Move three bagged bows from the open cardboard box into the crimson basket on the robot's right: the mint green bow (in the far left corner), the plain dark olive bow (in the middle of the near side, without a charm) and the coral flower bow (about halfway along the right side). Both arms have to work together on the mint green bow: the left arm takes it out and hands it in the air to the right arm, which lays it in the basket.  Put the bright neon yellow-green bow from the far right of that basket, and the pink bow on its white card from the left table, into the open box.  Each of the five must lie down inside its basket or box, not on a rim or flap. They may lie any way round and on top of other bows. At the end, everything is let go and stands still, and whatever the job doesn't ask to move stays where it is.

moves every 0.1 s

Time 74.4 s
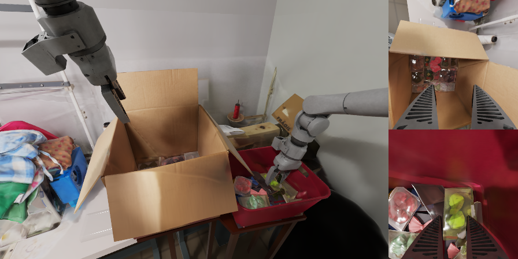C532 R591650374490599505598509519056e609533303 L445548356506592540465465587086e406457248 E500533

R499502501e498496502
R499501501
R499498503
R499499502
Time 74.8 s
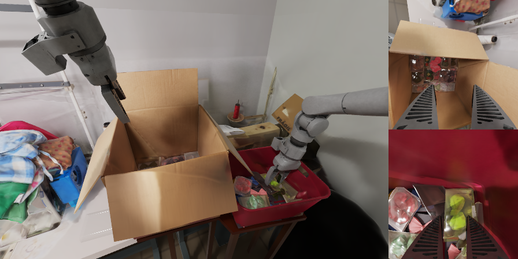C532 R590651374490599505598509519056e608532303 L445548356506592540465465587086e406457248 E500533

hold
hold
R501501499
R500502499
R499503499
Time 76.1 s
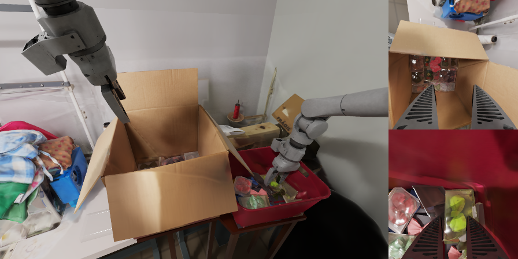C532 R590652374489599505598509519056e608531303 L445548356506592540465464587086e406457248 E500533

hold
hold
hold
R500501499500500500495
R500501499500500500495
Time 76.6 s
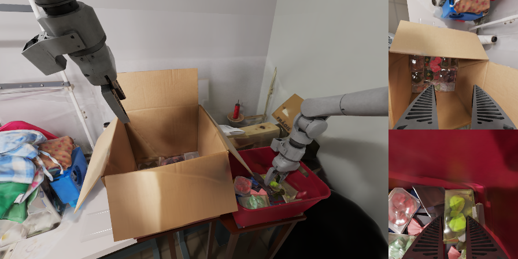C532 R590652374490599505598509519052e608531303 L445548356506592540465464587086e406457248 E500533

R500501499500500500494
R500501499500500500494
R500501500500500500494
R500501500500500500494
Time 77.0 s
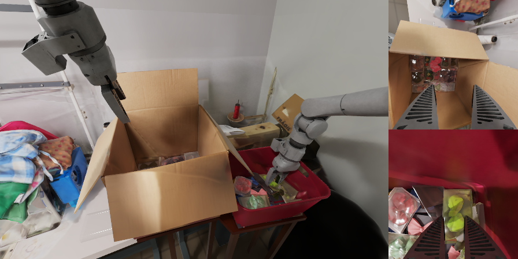C532 R590652374490599505598509519044e608531303 L445548356506592540465464587086e406457248 E500533

R500501500500500500494
R500501500500500500494
R500501500500500500494
R500501500500500500494
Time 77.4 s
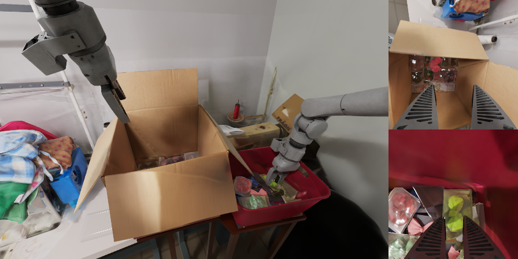C532 R590652374490599505598509519040e608531303 L445548356506592540465464587086e406457248 E500533

R500501500500500500494
R501501500500500500494
R501501500500500500495
R501501500500500500507
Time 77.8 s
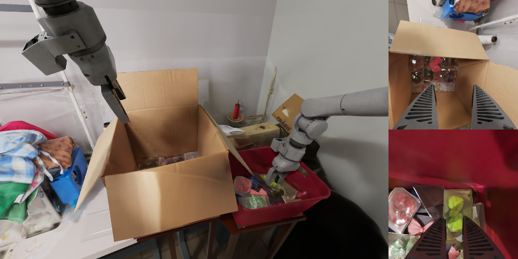C532 R590652374489599505598509519038e608531303 L445548356506592540465464587086e406457248 E500533

hold
hold
hold
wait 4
R502489499
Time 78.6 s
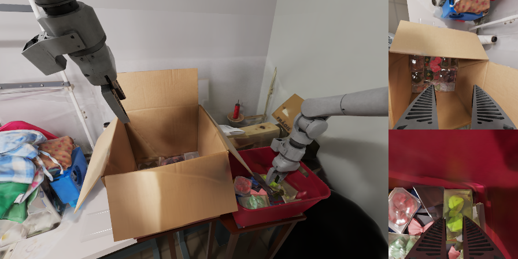C532 R590652374489599505598510519038e609530303 L445548356506592540465464587086e406457248 E500533

R502477499
R491459496502495503500
R480447493504491506500
R472439492506489508500
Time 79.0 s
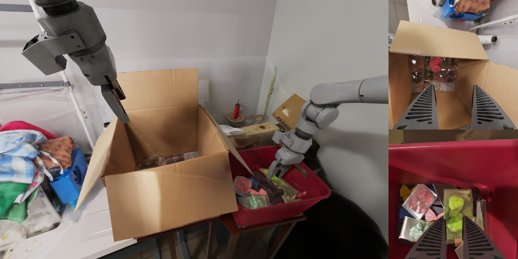C532 R585636370484598506595514527038e613523298 L445548356506592540465465587086e406457248 E500533

R469437492507488508500
R465436495507487507500
R463437499508487506500
R461439502509487505500
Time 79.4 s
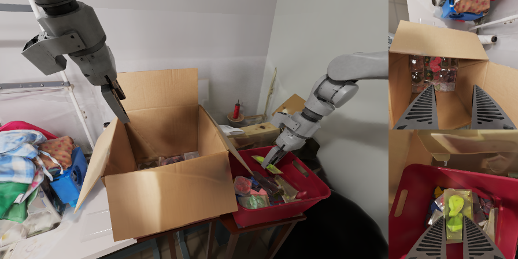C532 R571613367473596510587520545038e618514290 L445548356506592540465465587086e406457248 E500533

R459441504509487503500
R457443508510487501500
R456445510510487500500
R454445511510487500500
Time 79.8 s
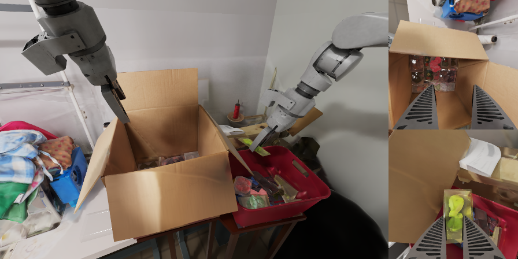C532 R553591369468593517577515562038e616506290 L445548356506592540465465587086e406457248 E500533

R453446510510488500500
R453447509511488500500
R454447510511487500500e484469504
R453447510510487500500e480468505
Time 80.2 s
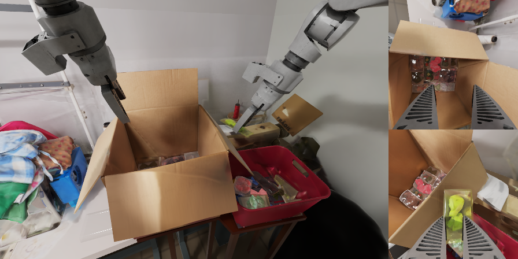C532 R537573371464590522567508574038e612497292 L445548356506592540465465587086e406457248 E500533

R454447512511487499500
R450458509511486497500
R448470505510485496500
R444489499508484493500
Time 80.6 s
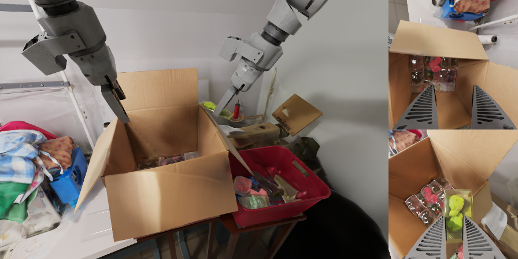C532 R515556373462588527549494587037e600486296 L445548356506592540465465587086e406457248 E500533

R441502495508483490500
R443519492506483488500
R446530490505483487500
R459542492504485488500
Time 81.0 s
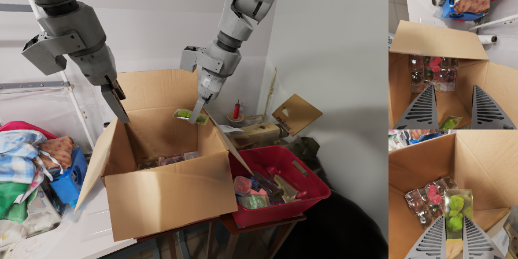C532 R494564370470591527527481594037e583482304 L445548356506592540465465587086e406457248 E500533

R469549493502487489500
R485558495500490490500
R496566498499493491500
R504570498498494492500e488536523
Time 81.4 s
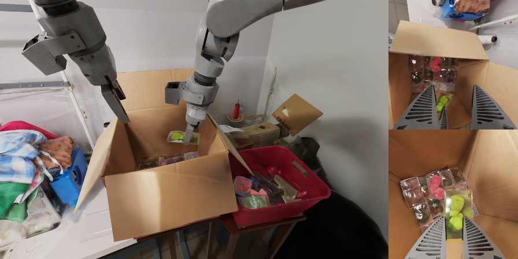C532 R489586369480595525512477597037e573488311 L445548356506592540465465587086e406457248 E500533

R505571497497495493500e489541523
R506573496496495493500
R507573498497495492500
R505572497497495492500
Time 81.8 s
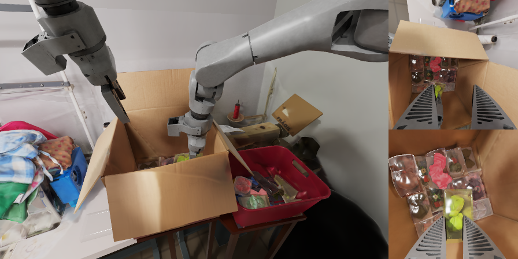C532 R493611369488597521504479598037e568501318 L445548356506592540465465587086e406457248 E500533

R505571497497495493500e481548514
R503566497497495494500e484549511
R503564494496496494500
R501545495498498497500
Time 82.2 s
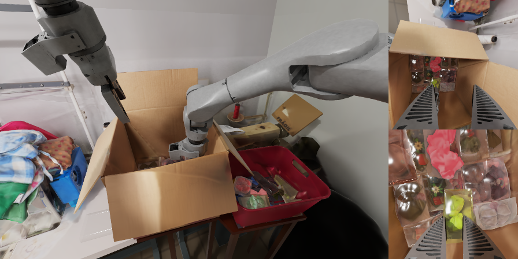C532 R496639369497598517496483598037e561519322 L445548356506592540465465587086e406457248 E500533

R497527496
R497512499
R498505500
R498501502
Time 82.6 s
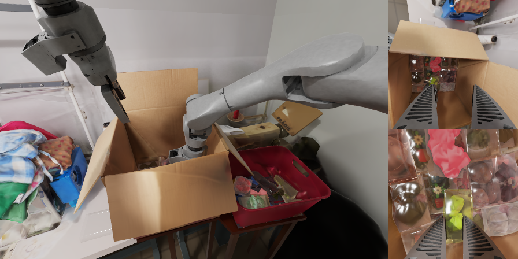C532 R496643368497599517496483599037e560522322 L445548356506592540465465587086e406457248 E500533

R498501502
R498501501
hold
hold
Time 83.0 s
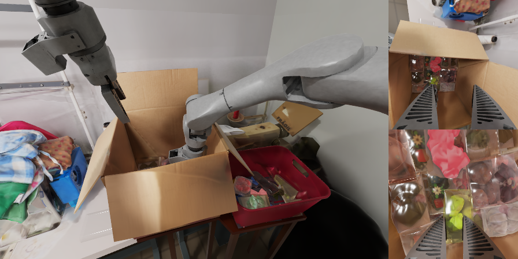C532 R495644368497599517496483598037e560523322 L445548356506592540465465587086e406457248 E500533

hold
R499500500500500500520
R499500500500500500520
R500499500500500500513
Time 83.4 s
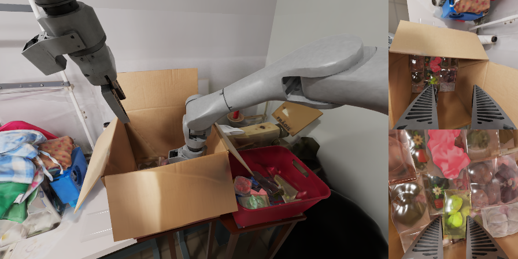C532 R495644368497599517496483598055e560523322 L445548356506592540465465587086e406457248 E500533

R500499501
hold
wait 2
R500490498
R500481496
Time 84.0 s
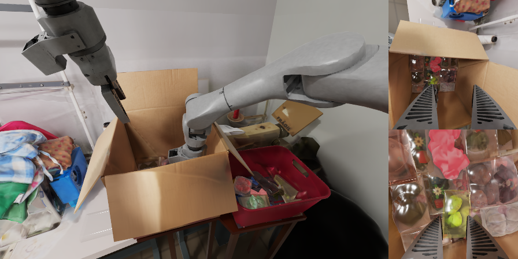C532 R495643368496598517496483598056e560522322 L445548356506592540465465587086e406457248 E500533

R497482483494496499500
R495487471489491497500
R492492466487488497500
R490495464486488497500
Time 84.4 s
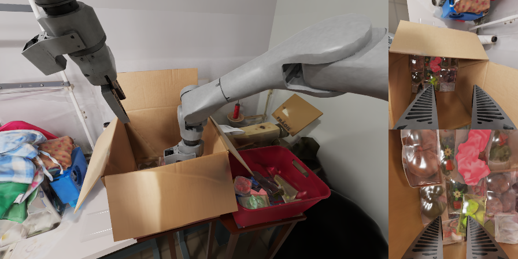C532 R493637355499600500483499599056e557517321 L445548356506592540465465587086e406457248 E500533

R495506471485493497518
R499515478485497497518e483524501
R501522486490499498512e490527502
R500524489495500499500
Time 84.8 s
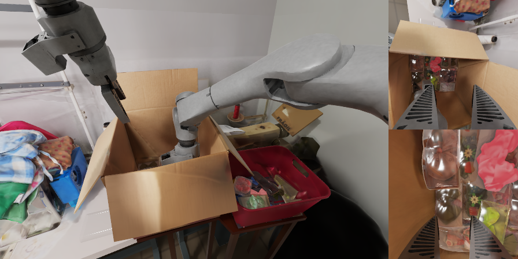C532 R492642348502599485479516597074e551522321 L445548356506592540465465587086e406457248 E500533

R501515494
R502506497
R502502500
R502502500
R502502499
R502502499
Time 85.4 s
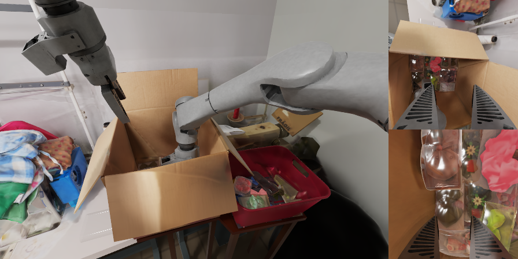C532 R492644347503599484479517596074e551525321 L445548356506592540465465587086e406457248 E500533

R501502499
hold
hold
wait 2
R501504498
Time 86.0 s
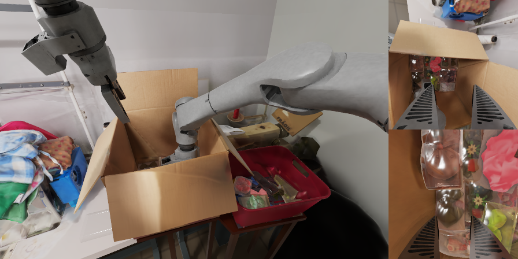C532 R492645347503599483479517596074e551525321 L445548356506592540465465587086e406457248 E500533

R502508496
R502511495
R502512496
R502509497
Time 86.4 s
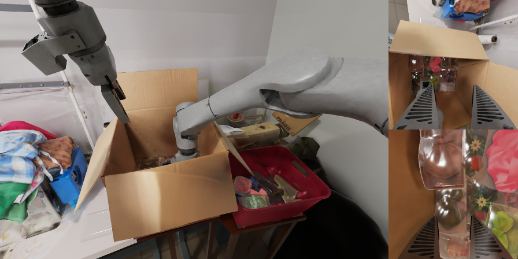C532 R493649345503599484479517596074e551527322 L445548356506592540465465587086e406457248 E500533

R501505498
hold
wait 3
R500501500
R500502499
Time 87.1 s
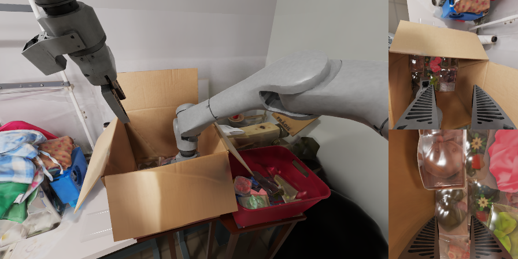C532 R493650345503599483479517596074e551528322 L445548356506592540465465587086e406457248 E500533

R500503499500501501500
R500503499
R500502499
R499502499
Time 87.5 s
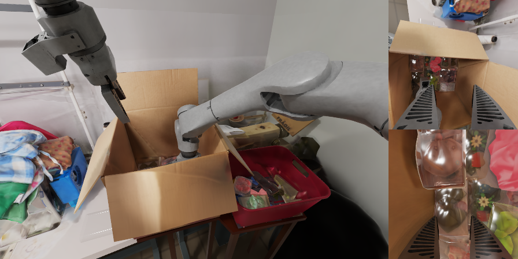C532 R493651345502599484480517596074e552528322 L445548356506592540465465587086e406457248 E500533

R499501499
R499502499
R499502499
R499503499
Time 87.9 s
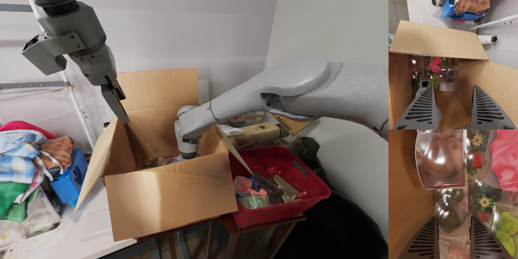C532 R493652344502599483480517596074e552529322 L445548356506592540465465587086e406457248 E500533

R499503500
R499503500
R500503500
R500502500
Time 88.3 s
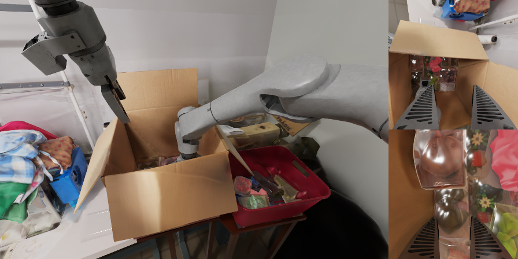C532 R493652344502599483480517597074e552530322 L445548356506592540465465587086e406457248 E500533

hold
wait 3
R499501500500500500495
R500500500500500500495
R500500500500500500494
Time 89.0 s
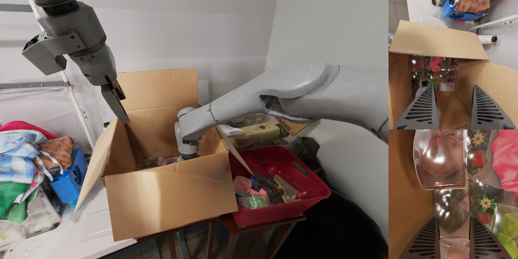C532 R493653344502599483480517596070e552530322 L445548356506592540465465587086e406457248 E500533

R500500500500500500494
R500500500500500500494
R500500500500500500494
R500500500500500500494
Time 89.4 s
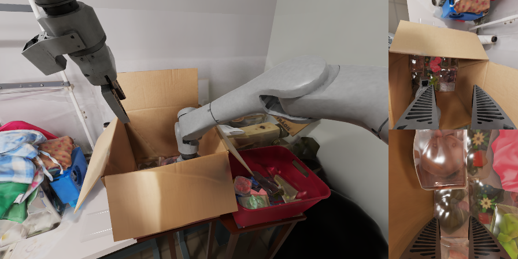C532 R493653344502599483480517596067e552530322 L445548356506592540465465587086e406457248 E500533

R500500500500500500495
R500500500500500500507
hold
hold
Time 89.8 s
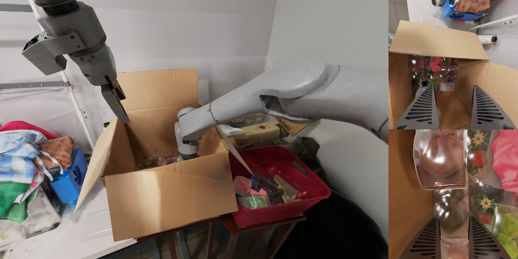C532 R493653344502599483480517596066e552529322 L445548356506592540465465587086e406457248 E500533

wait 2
R502492501
R504485502
R510479505
R515475507
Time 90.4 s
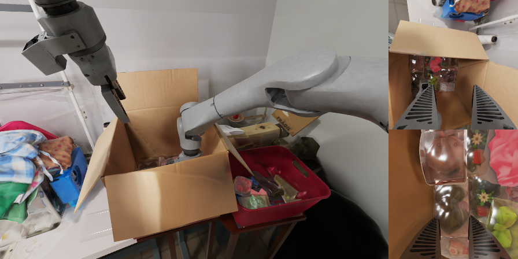C532 R496647345502599483479517596066e555525322 L445548356506592540465465587086e406457248 E500533

R512462510502501501500
R508450511504501501500
R501436512505501502500
R498429512506501503500e519461492
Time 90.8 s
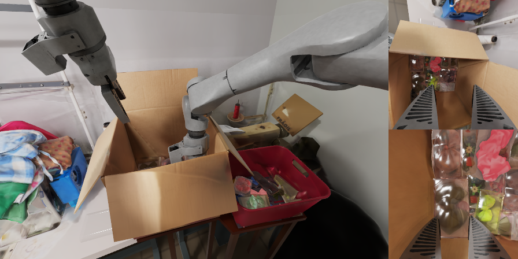C532 R498627348500599487480512597066e561511320 L445548356506592540465465587086e406457248 E500533

R497426513507501503500e519463490
R501428512506502502500
R499427512507502502500
R497426512507501503500
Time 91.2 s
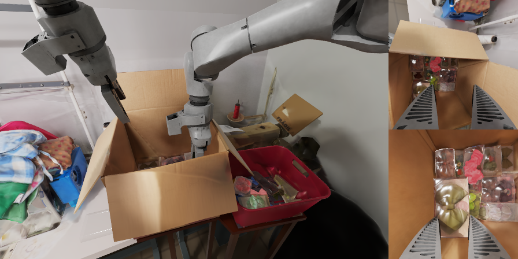C532 R498600352497600496481504598066e567496316 L445548356506592540465465587086e406457248 E500533

R497426511507501503500
R497426512507501503500
R502430512506502503500e510472483
R507434514507502504500e514476482
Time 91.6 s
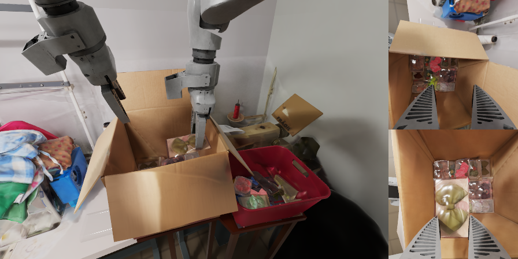C532 R498572356493600503483495598066e571484309 L445548356506592540465465587086e406457248 E500533

R521447516506504506500
R531455517505504507500
R547469519504506508500
R556478520503506510500
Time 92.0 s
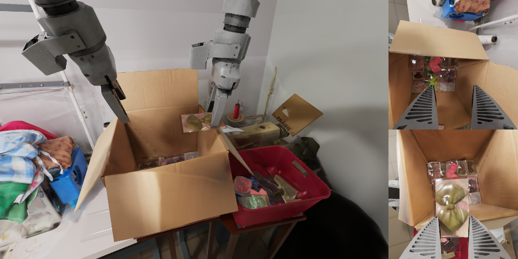C532 R513558363484598510490488599066e586481301 L445548356506592540465465587086e406457248 E500533

R560491520502506510500
R559500518502505509500
R556514515501504506500e541520478
R553523514501502504500e534522481
